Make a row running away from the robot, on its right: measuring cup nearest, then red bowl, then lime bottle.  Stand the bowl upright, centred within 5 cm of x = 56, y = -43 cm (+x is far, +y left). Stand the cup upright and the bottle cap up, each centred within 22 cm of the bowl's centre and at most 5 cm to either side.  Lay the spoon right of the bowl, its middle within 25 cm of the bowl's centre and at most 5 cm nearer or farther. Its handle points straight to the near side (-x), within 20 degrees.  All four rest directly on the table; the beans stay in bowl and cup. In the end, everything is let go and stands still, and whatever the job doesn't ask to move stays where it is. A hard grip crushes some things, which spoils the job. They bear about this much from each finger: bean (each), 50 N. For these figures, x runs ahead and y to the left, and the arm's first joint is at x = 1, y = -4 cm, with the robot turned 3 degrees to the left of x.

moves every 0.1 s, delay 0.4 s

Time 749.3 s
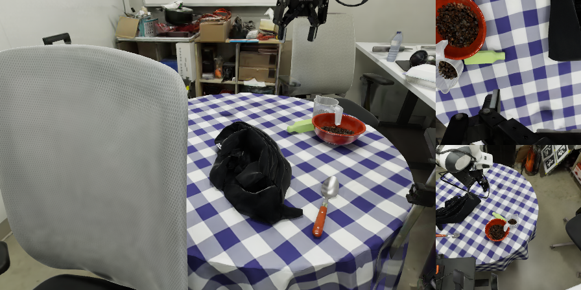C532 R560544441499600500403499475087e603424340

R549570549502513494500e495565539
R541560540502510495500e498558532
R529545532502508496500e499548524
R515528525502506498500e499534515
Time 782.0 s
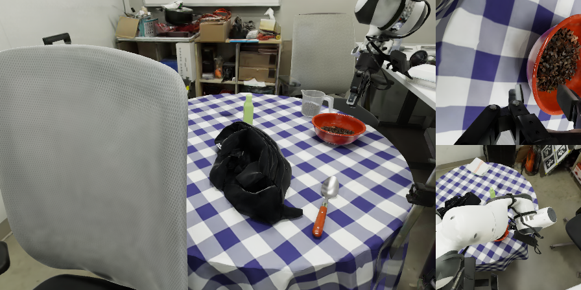C532 R615590452465587464440450438043e637467374

R500498500
R496509496
R493520491500501500500
R490528488
R488534488
R489531492
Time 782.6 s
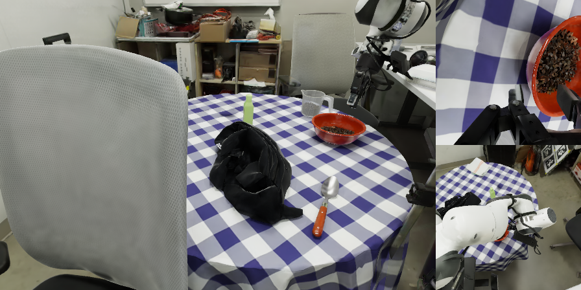C532 R615590451465586464440450438043e637468374

R491527495
R494518500
R496511504
R497507506
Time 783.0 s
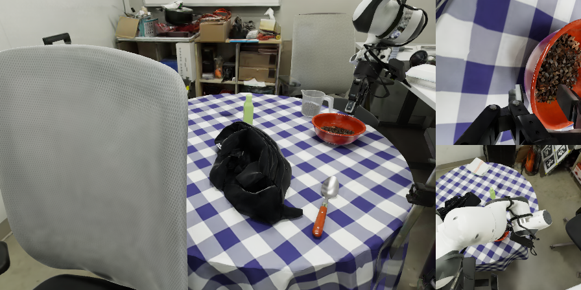C532 R612598446465586463440449439043e637469374

R498506506
R498506506502500500460
R498506506502500500460
R498506505501500500460
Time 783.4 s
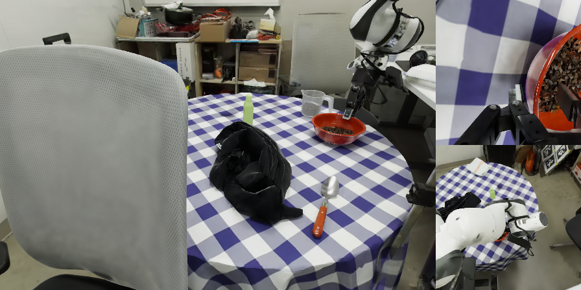C532 R611600445465586463439449439043e636470375

R499505504501500499469
R500504503501500499478
R501503503501499499487
R501501503500499500493
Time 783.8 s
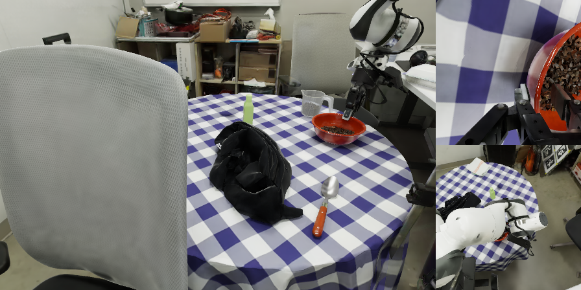C532 R611601446464586464439449439022e636470375

R502501502500499500493
R502501502500500500493
R502501501
hold
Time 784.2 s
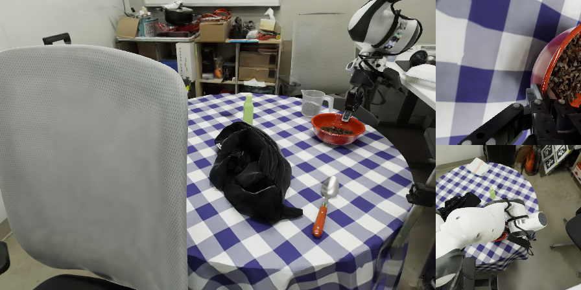C532 R610601446465587464439450439007e636470375

hold
hold
R498488500
R495476501
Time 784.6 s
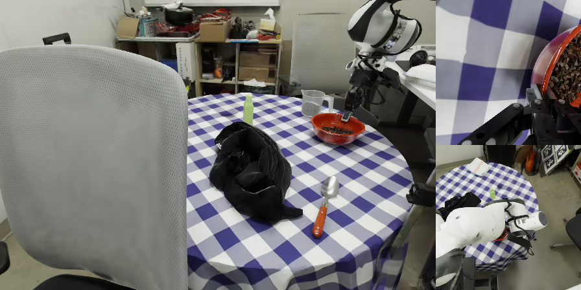C532 R610601447465587465439450439007e635471375

R492464501
R489452500
R491456496
R494464492
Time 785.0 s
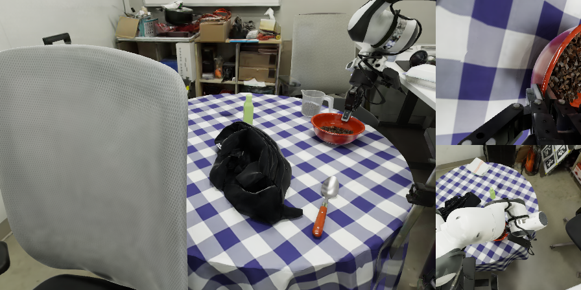C532 R610601448465587465439450438007e635470375

R497475488497501500493
R498483485496502499493
R498485484496502499493
R498486486497501500493
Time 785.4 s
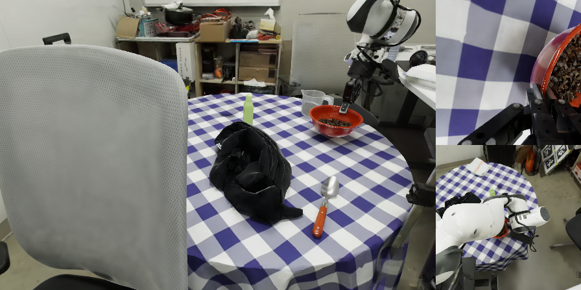C532 R608594451465588467440452436007e634468374

R498488488
R498492490
R499498492
R499502495
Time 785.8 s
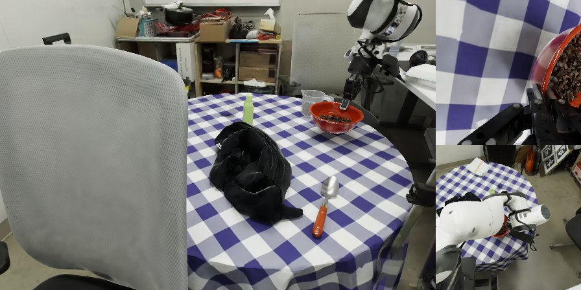C532 R608591450465587466439451437007e634465374

R499504499
R499504502
R499503504
R499502505
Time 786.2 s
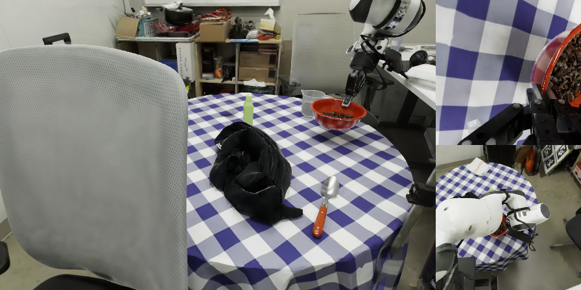C532 R608588447465587464439450438007e634461373

R499502505
R499502505
R499502505
R499502505
R500502505
R500503504
R500503503
R500504502
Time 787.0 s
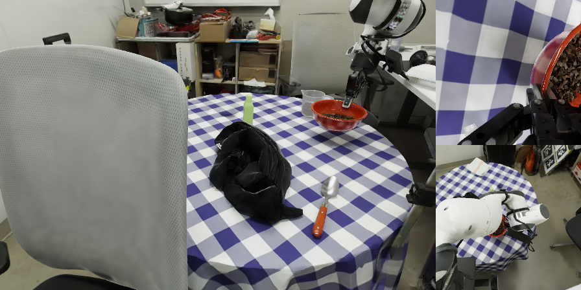C532 R608589447465586464439450438007e634461373

R500503501
R500502501
hold
hold
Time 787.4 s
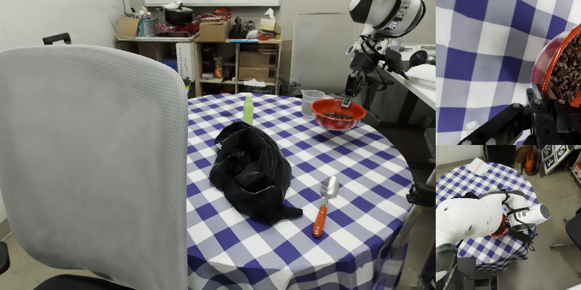C532 R608589447465587465439450438007e634461373

hold
hold
hold
hold
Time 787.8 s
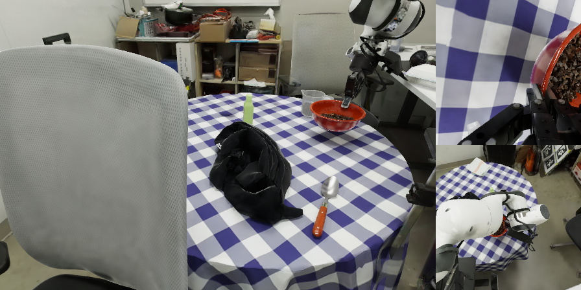C532 R608589448465587465439450438007e634462373

R488501499500506500493
R476502500500511501493
R464504500501518501493
R458505498501522501493
R456506495501525500493
R457503493500526500493
R461502491500525499493
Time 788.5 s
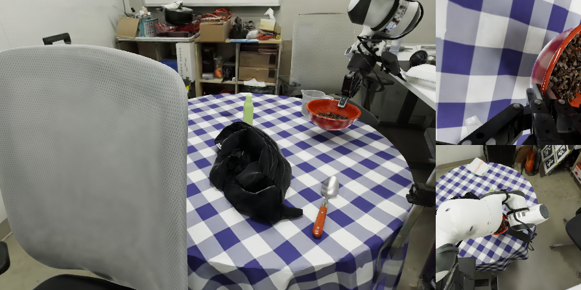C532 R602590450460586469436449442007e634462373

R468501490500522499493
R475500490500519498493
R486498489499513498493
R493500490499509498493
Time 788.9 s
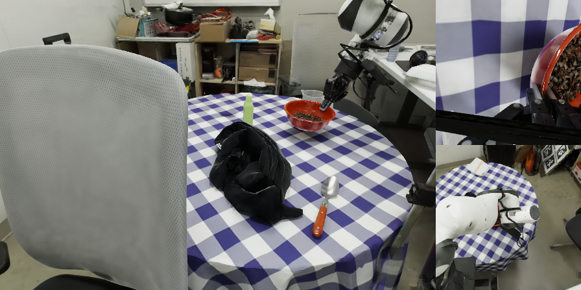C532 R586594452451585483424448461007e630462373

R497502491499506498493
R498504492499505498493
R498506492499505498493
R497507493499504498493
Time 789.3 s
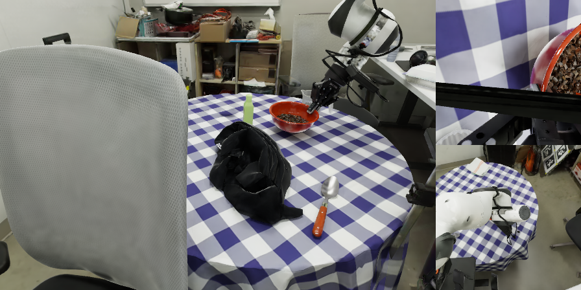C532 R580596452449585490420448469007e628461373

R497509493499503498493
R498511494499503498493
R499511495500503498493
R499509496
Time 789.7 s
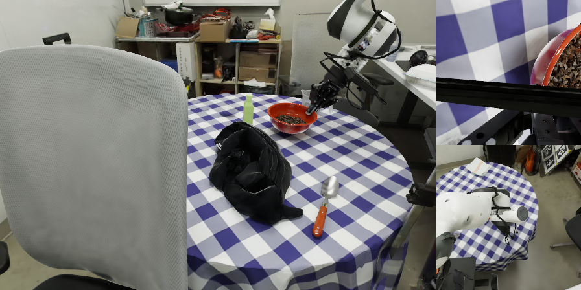C532 R580598452449585491419448472007e628461373

R499505497
R499503497
R499501498
R499501498
